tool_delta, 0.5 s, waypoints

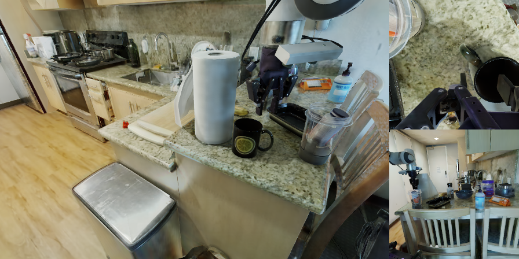R 196 234 476, 0 100 -2, -95 0 -30, 44. Camera 383, -1 53 85, 100 2 0

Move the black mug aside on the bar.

R491505496501498502501
